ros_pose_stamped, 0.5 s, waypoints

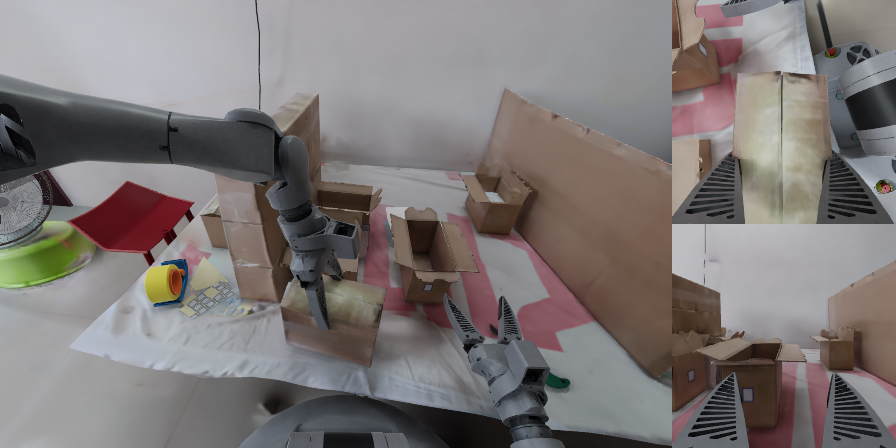R 436 -298 141, 100 -3 0, -3 -100 -1, 119. L 412 32 163, -7 -25 -97, -96 27 0, 111. Base. Camera 45 26 669, 79 0 -62, 1 -100 1
right_pose: {position: {x: 0.4361, y: -0.2983, z: 0.1412}, orientation: {x: 0.706, y: -0.014, z: 0.708, w: 0.010}}
right_gripper: {position: 0.1189}
left_pose: {position: {x: 0.4116, y: 0.0315, z: 0.1634}, orientation: {x: 0.597, y: -0.791, z: 0.080, w: 0.103}}
left_gripper: {position: 0.1111}
base: {forward: 0.0000, left: 0.0000, turn_left: 0.000}

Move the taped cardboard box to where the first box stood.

right_pose: {position: {x: 0.4355, y: -0.3133, z: 0.1463}, orientation: {x: 0.707, y: -0.014, z: 0.707, w: 0.010}}
right_gripper: {position: 0.1196}
left_pose: {position: {x: 0.4104, y: 0.0059, z: 0.1634}, orientation: {x: 0.623, y: -0.771, z: 0.084, w: 0.102}}
left_gripper: {position: 0.0700}
